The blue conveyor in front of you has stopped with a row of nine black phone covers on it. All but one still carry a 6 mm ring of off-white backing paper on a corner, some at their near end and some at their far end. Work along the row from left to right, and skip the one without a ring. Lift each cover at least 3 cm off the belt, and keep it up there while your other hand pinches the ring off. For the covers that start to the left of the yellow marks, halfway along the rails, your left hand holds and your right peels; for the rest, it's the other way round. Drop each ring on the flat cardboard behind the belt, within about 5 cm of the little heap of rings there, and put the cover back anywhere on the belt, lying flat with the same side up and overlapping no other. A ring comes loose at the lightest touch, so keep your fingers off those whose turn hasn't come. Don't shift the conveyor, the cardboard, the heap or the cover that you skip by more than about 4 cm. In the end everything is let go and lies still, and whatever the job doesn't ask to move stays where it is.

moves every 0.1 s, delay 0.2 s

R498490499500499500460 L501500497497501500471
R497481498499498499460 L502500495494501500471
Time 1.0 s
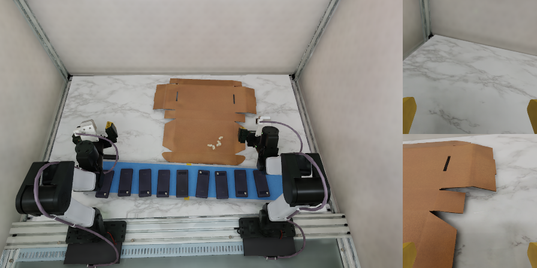C559 R567728390494547588600505504093 L408713382480515597597488522093

R485462491497493498460 L504499488486503499485
R474444487496488496461 L506498483480504499500
R456444478492480494472 L508502477469506499500
R444459467486474492491 L511510473460508499500
R436490454478469489500 L512523463449509499500
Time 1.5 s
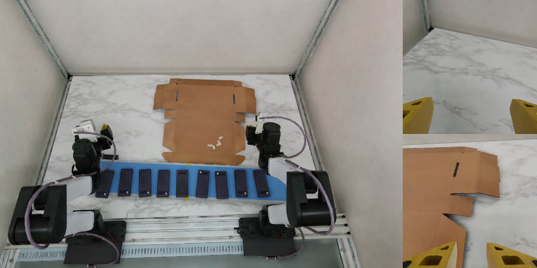C559 R563716388490548587599503510020 L409709379481525595597489522064

R434509446475467487500 L513532452442510498500
R436514445475467487500 L514534442437511498500
R439508446478468487500 L515529436435511498500
R448501455483472490500 L515526432435511498500
R455502461484475491500 L516524428435511497500
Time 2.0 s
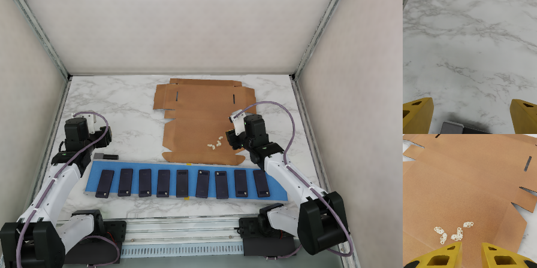C559 R536710373466567566588497548016 L413707371490568573599498516064

R472505471487483493500 L516518426438511497500
R482503479491488495500 L517510428441511497500
R491499487495493497500 L515504433447511497500
R494496493497495499500 L513499438452509497500
R495494497498497500500 L510499445460507497500
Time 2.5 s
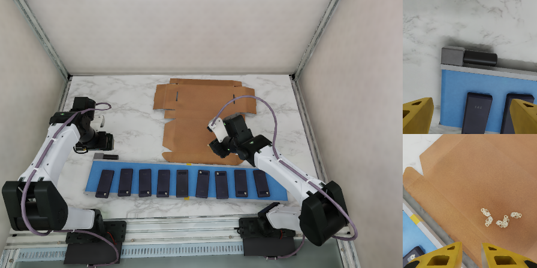C559 R522711362459579546573498568016 L417713355496599513600503505064

R495493498499497501500 L508499452466506497500
R495493498499497501500 L506504462476505498500
R495493499499497501500 L505509472483504498500
R495494499 L504511478488503498500
R497497499 L503515479488502498500
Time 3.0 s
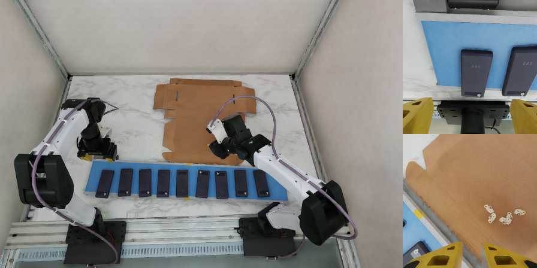C559 R522711361459580544572499569016 L419717344497597478600502497064

R499500498 L503511483490502498500
L503506487492501498500
L503502488493501498500
L503501487493501498500
L503501486493501498500
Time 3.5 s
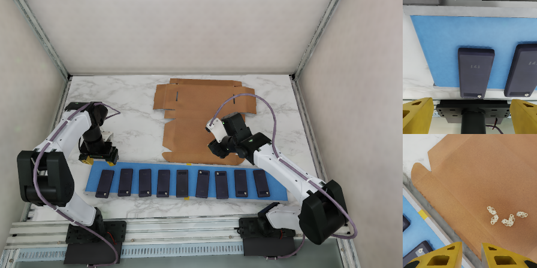C559 R521710361458580542571500571016 L419720342497596474600502496064

L503501486492501499500
L502500486493501499500
L502499488494501499500
L501498489495501499500
L501498492496501500500
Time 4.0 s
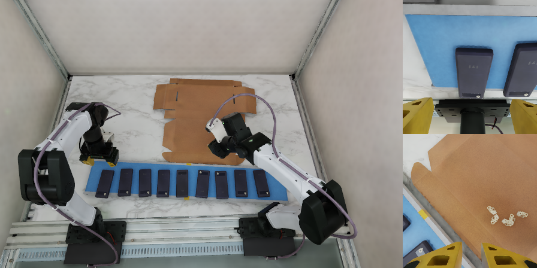C559 R521710361458580542570500571016 L420721341498596472600501496064

L500499495
L500499497
hold
hold
hold
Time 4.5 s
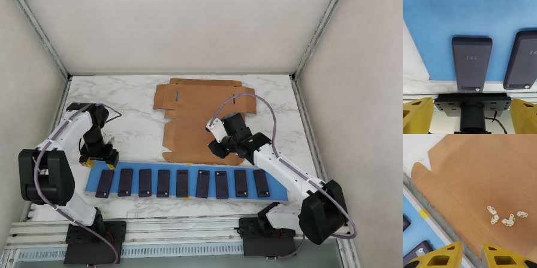C559 R521710361458580542570500571016 L420720338498595468600500495064

hold
L499505501
L500510501
L500520502501501500500
L500528506
L500532511505502500500
L500532514506501500500
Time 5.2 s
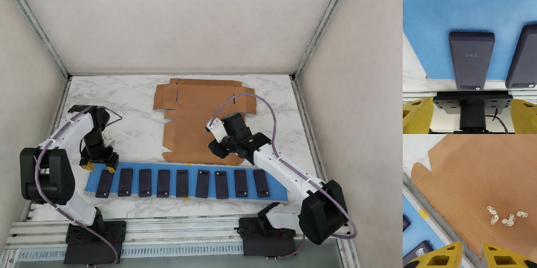C559 R521710361458580542570500571016 L420723336498593464600500494064

L500525516507501500500
L499519516508501500500
L499515515508501500500
L499515514507500501500
L499513513506500501500
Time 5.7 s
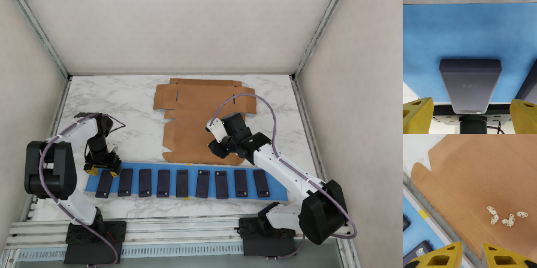C559 R521710361458580542570500571016 L420733335498593463600499493064

L499512512505500501500
L499508511505500501500
L499506510505500501500
L499504510505500501500
L499504510505500501500
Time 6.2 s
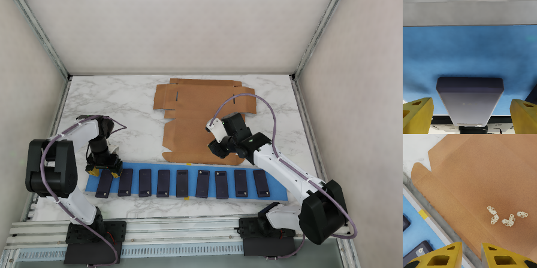C559 R521710361458580542570500571016 L421736336498593464600499493064

L499503509505500501500
L499503509504500501500
L499502508504500501500
L499502506
L499501504
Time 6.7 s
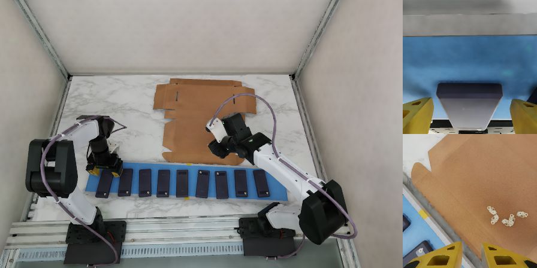C559 R521710361458580542570500571016 L421737337498594466600499493064

L499501504
L499501504
L499501504
L499501504
L500501504
L500501504
L499501504
L500501504
L499501503502500500460
L498500501502499500460
L498501500501499500460
L498500499500499500460
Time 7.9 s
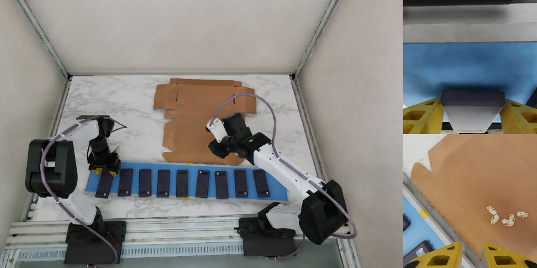C559 R521710361458580542570500571016 L421737338498595468600500493045

L499493498500500500460
L499487498
L500475500500499500490
L502464502
L513460507501493500490
L524461505498488500490
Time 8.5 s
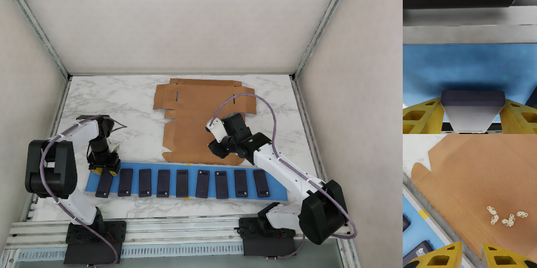C559 R521710361458580542570500571016 L421735341498596471600500493045

L540469505495481500490
L551475508494475499490
R492499499 L562482513493469499490
R484499497 L567486516492464498490
R466497494 L570486519492461499490
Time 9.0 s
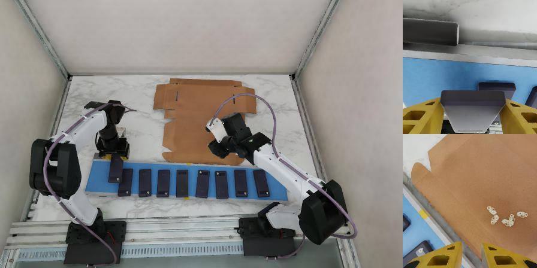C559 R521710361458580542570500571016 L433727352500598481600501505045

R454497493 L569485521493460499490
R446496494501504501500 L565485519493461499490
R446497495501506501500 L560486515492462500490
R459502502501508501500 L548489509491466501490
R469506506501508501500 L539491505490470501490
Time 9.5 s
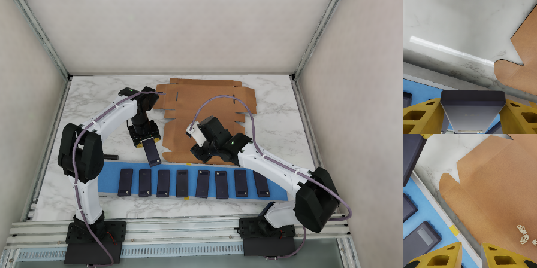C559 R503710356455581539565500576016 L462724368510599488591496541045

R484512511501508500500 L522494496489478502490
R492514513501507500500 L510495491489484502490
R496510511501505500500 L501496485489489502490
R498506508502504501500 L498496484489493502490
R500503506501503501500 L497496484490496502490
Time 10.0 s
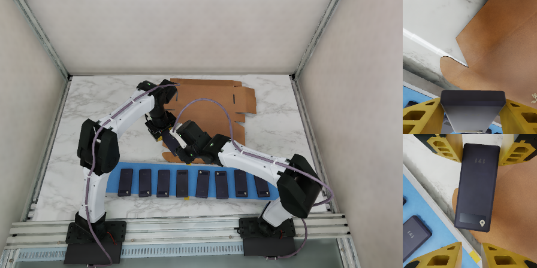C559 R491714356457581541568500573016 L476722375514599492577494564045

R501503504 L498496484490497501490
R503504503 L497497484490498501490
R504505502 L498497484491498501490
R504505502 L497498486492498501490
R504505502 L496499487493499502490
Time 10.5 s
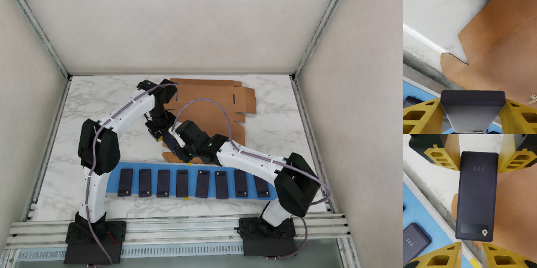C559 R490714358456579542569500572016 L476722374514598490574496567045

R504505501 L496499490494500502490
R503505500 L497500493496500502490
R503505500 L498500495
R503504500 L498500498
R502504499
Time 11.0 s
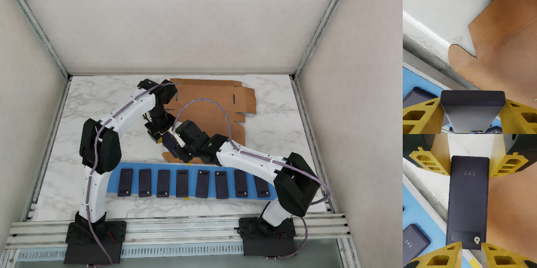C559 R490714358457579543570500572016 L476721371513598484574501568045

R502504498
R502504498
R502503499
R501502499
hold
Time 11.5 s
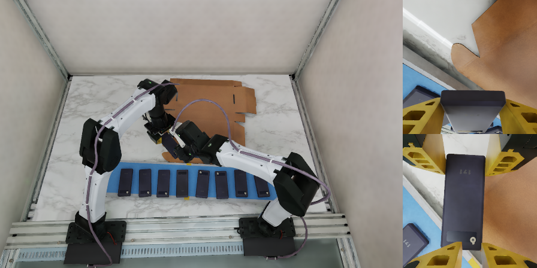C559 R491715358457580543570499571016 L475721371513598483574502568045

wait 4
R499501501
R498503503
R497506504
R495508505
R496509506
R497509505
R499508503
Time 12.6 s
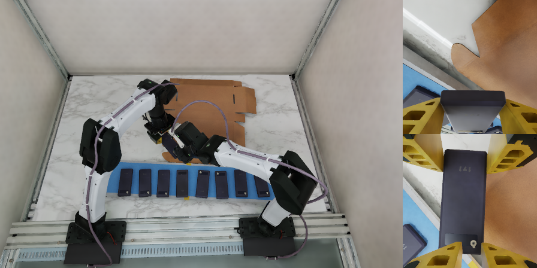C559 R490718359458580542570499571016 L475721371513598483574502568045

R500505502
R500502502
R500500503
R500499503
R500499502
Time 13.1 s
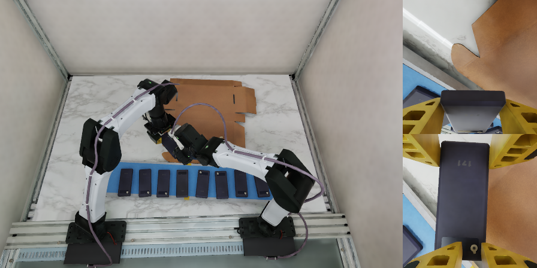C559 R490720359458580542570499571016 L475721371512598483574502568045

R500499502
R500499502
hold
hold
hold
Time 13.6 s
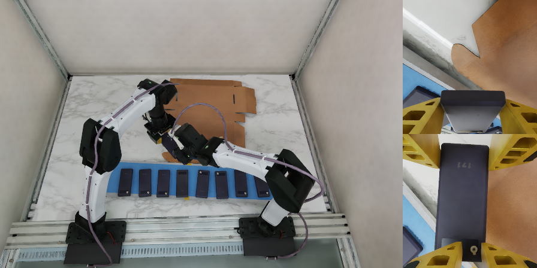C559 R490720359458580543570499571016 L475721371512598483574502568045

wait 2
R499502500
R499504500
R499505500
R500507500
R500507500500499499495
R501506499500499499495
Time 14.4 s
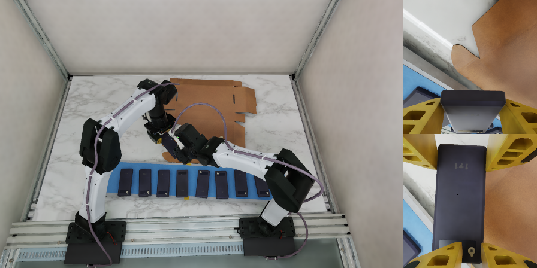C559 R489721360457579543571499571016 L475721371512598484574502568045

R501505499500499498495 L501499498
R502505498499499498495 L501499497
R502505498499499498495 L501499496
R501505497 L501499497
R502505498 L501499497
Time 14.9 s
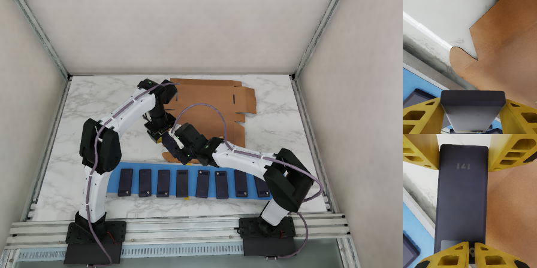C559 R489721360457579544570499571004 L475722372512598485574502568045

R502505497 L501499497
R502505498 L501499497
R503500497 L501499497
R504496495 L501499497
R505489494 L501499497
R507481492 L501499497
R510478492 L499499496
R512475493 L497499496499501499490
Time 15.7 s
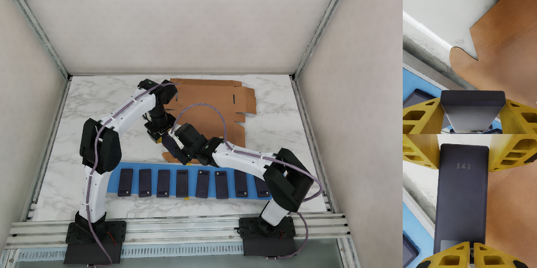C559 R489721360457579543570499571003 L475722372512598484574502568045

R522479503 L483500492499507500490
R532483514 L468502488500512501490
R547486529 L449502481500520502490
R555490534 L435496482503524500490
R555493533502497503500 L425493481505529499490
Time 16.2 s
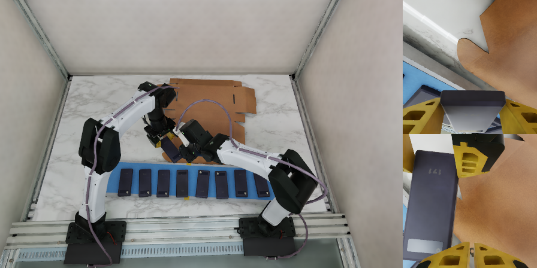C559 R499720365461582542572498570003 L471725365513596474579506561045

R551494532502495503500 L421494478505534499490
R541499529504493504500 L419498476505538499490
R533506527504492505500 L417501475504540500490
R518519518504492504500 L420502475504539502490
R506528512503493504500 L424502477503538502490
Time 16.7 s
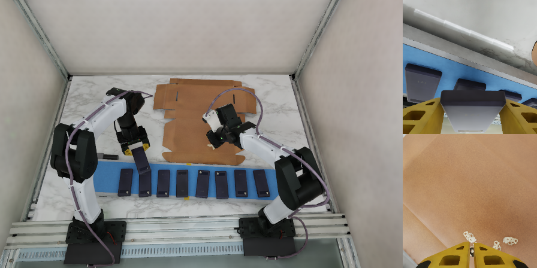C559 R524724379463583543574499567003 L445724354512594468595499533045

R495525507504494504500 L437504481503533503490
R491518508506495505500 L446508484503528504490
R492505511507497506500 L462514490503521505490
R492497511507498505500 L473519497505515506490
R493491511507499505500 L481519505507510506490
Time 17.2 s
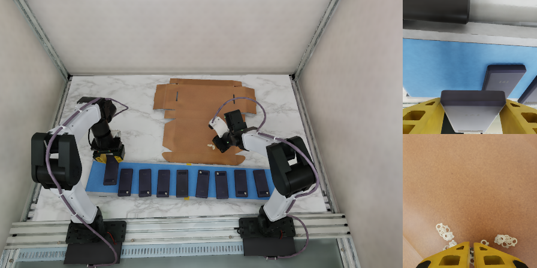C559 R527740379462584538571501570003 L425726344506593463600494502045

R493489509506499505500 L483518507507506506490
R494490507504499504500 L484512508507504506490
R495490506503499504500 L485508507506503506490
R495490505503499504500 L485506506505503507490
R495490505503499504500 L485505505504502507490
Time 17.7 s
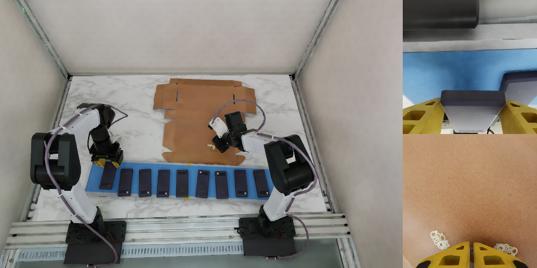C559 R527740381460582540571500571003 L424731344505593465600493495045

R496491505503499503500 L485504504504502507490
R497492504503499502500 L485504504504502507490
R498493503 L486503503503502506490
R499494503 L489501503503501504490
R499495502 L493499503502501503490
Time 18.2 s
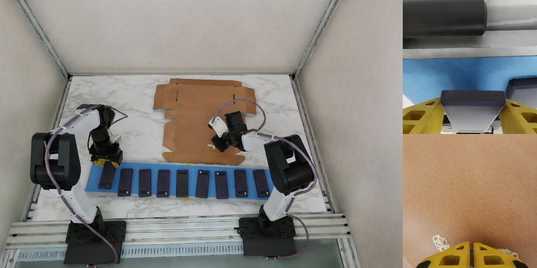C559 R526739382458581541570500571003 L422732345501594466600497494045

R500495502 L497498501
R500495501 L500498500
R500496501 L501498500
R500496501 L502499500
R500496501
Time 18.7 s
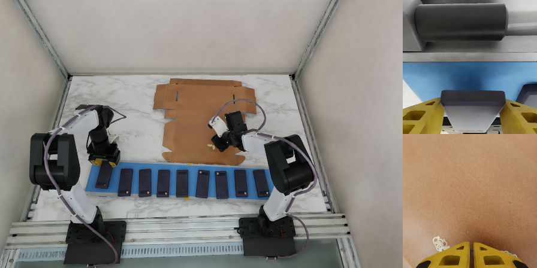C559 R525739382458581541570500572003 L420733346498595468600500493045

R500497501
R500498501
hold
hold
hold
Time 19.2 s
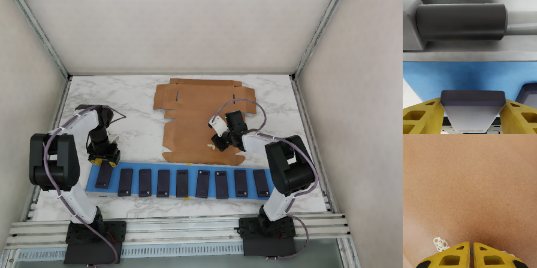C559 R525738382457580542570500572003 L420732346498595468600500493045

R500500500500500500513 L501502499
R500500500500500500513 L501505499
R500500500500500500508 L501509499
L501513499
R500491500 L501513500
R500482500 L501513501
R499464495 L501510502
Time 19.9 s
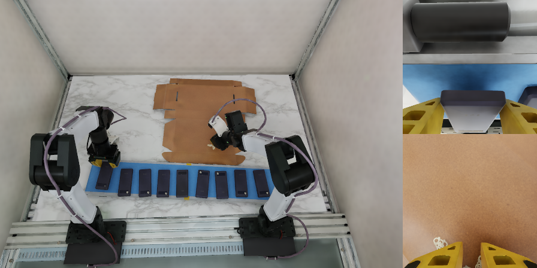C559 R525738382457580542570500572015 L420734345498595468600500493045

R498450489 L501508501
R496446471497501499500 L501507501499500499518
R494451453494501498500 L501507499498500499518
R493469439491501497500 L501500499498500499516
R495483437490502496500 L501493499
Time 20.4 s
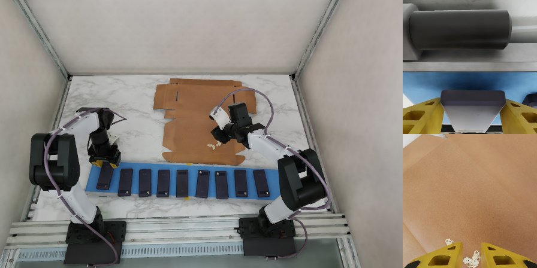C559 R524719381454575548569496572015 L420735346498595470600500493054

R501497450490504495500 L501479499
R505509462489505494500 L501465499
R510519476489506493500 L510455497499498500500
R510523484490505493500 L519450491499497500500
R509521488492505494500 L536458482497494500500
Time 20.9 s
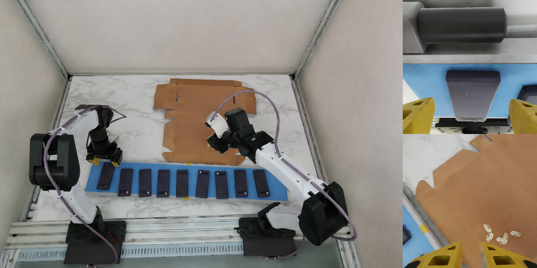C559 R519705364451574547567498574015 L420731347498595470600500493062

R507518489493504495500 L548468478496490499500
R506516490493503495500 L546486478496488499500
R506515490494502495500 L539498482497487499500
R505513492495502496500 L523508489498488499500
R503510495496501497500 L513515492498491499500
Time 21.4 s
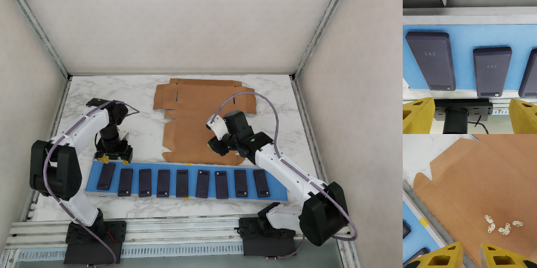C559 R521708362455578545570499572015 L435721342498595470600501495062

R502506498 L507514498500493499500
R500503500 L506511502501495498500
L506507503501496498500
L505504503501496498500
L504503501500497499500
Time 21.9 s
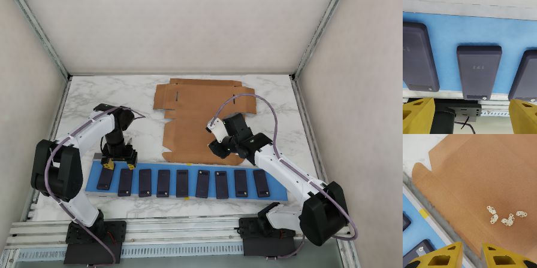C559 R522710360457580542570500571015 L437725340499595468600501500062

L504502500499497499500
L504502500499497499500
L504502500499497499500
L503502500
R500498501 L502502500
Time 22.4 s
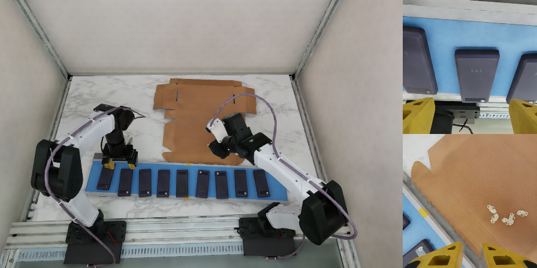C559 R522710360458580542570500571015 L438725340500595469600501502062

L502502499
L501502499
R500498501
R500498501
R500498501
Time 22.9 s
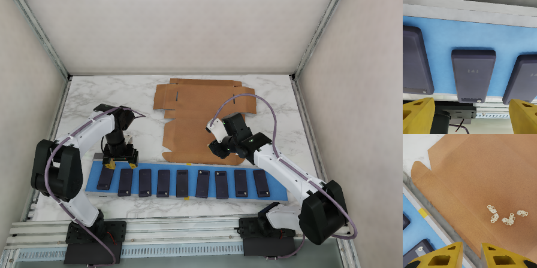C559 R522710360458580542570500571015 L438725341501595469600500504062

hold
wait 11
L500503501
L500506501
L501511501
L501515502
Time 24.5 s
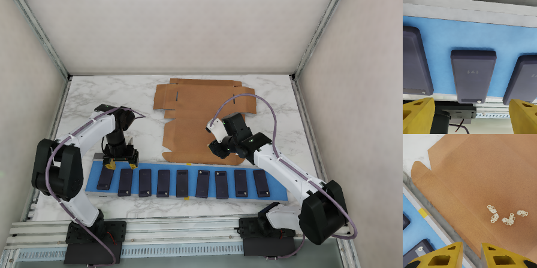C559 R522710360458580542570500571015 L438726340501595468600500504062

L501516503
L501516504
L501513505
L501511504
L501510504
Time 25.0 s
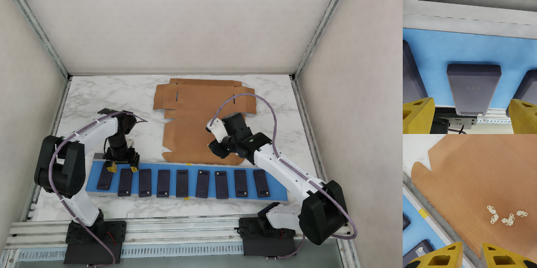C559 R522710361458580542570500571015 L438732340501594466600500503062

L501510503
L501509503
L501508503
L501505503
L500502503
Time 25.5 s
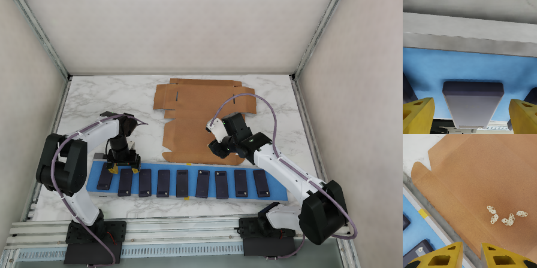C559 R522710361458580542570500571015 L438736340501594467600500503062

L500501502
L500500502
hold
L500500502
L500501502
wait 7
L500500501501501500460
L500500501501501500460
L499500500501501501460
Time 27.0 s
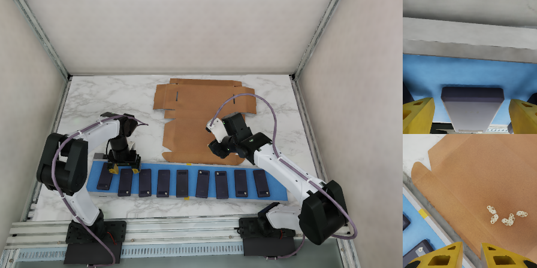C559 R522710361458580542570500571015 L439737340502595467600500504045

L499500500501501501460
L499493500501501501460
L500486500
L502475502501500500490
L503463503501499500490
R498500500 L514459511501493501490
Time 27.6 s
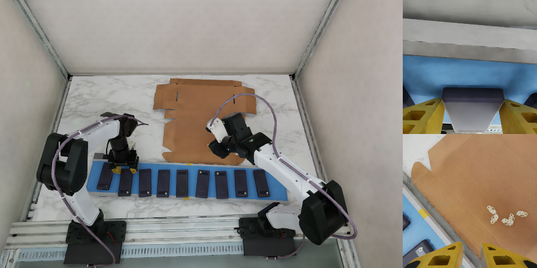C559 R522710361458580542570500571015 L439737341502595468600500503045

R496500499 L523459515501486502490
R481499497 L536466522500477502490
R465499493 L545476526498470502490
R449499491 L552483531496464502490
R443502493499504501500 L555484533496460502490
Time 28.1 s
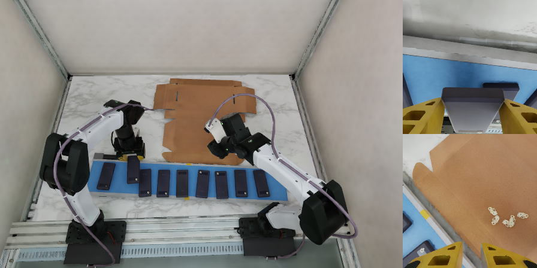C559 R519709360457580542569499572015 L448726352504597478599499514045

R445506497499506501500 L553483532497460502490
R449506502500508502500 L549483530497461502490
R464511509501508502500 L536485519496467502490
R476515514501508503500 L526488512495473502490
R487516515501506502500 L511490499493481502490
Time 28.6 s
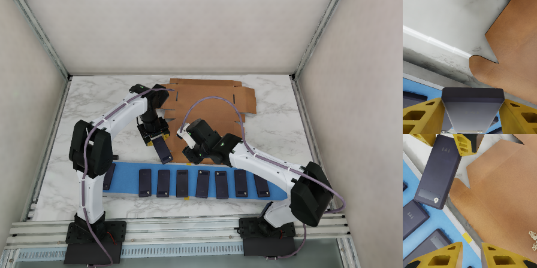C559 R497710354457581539566499575015 L470724370512598486586497551045

R489516514501505502500 L503492494493488502490
R491512510501504502500 L499493490493493502490
R493508508501503503500 L499493490494495501490
R495506506501503502500 L500493492495497501490
R496507506501503502500 L500493492496497501490
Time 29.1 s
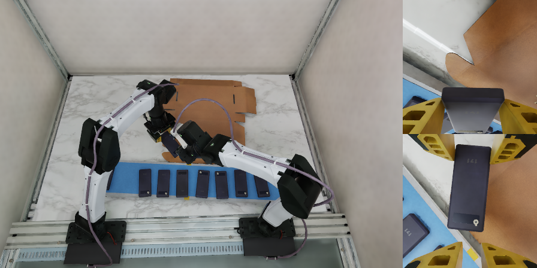C559 R492713356458581541568499573015 L475723374513598487576498566045

R497508504 L499495493496498500490
R497508505 L499497493497499500490
R499509503 L499498495
R501510501 L499499498
R502508499
